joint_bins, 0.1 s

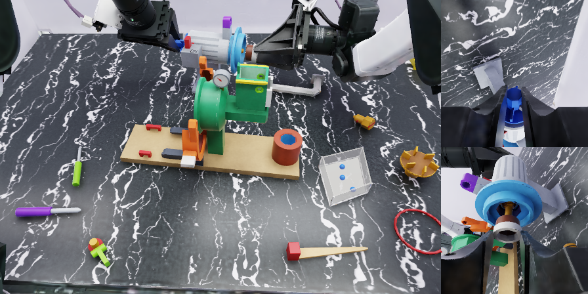R joints 10 146 95 53 -72 64, 503 -48 108, 14 99 0, 49 -7 -87, 35. L joints -15 128 111 -44 -3 -96, 527 142 108, 50 -8 -87, 86 -12 50, 19. Camera -104 -8 483, 67 5 -74, 6 -100 -2

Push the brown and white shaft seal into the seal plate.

129 129 129 127 129 128 0 128 128 128 128 128 128 0
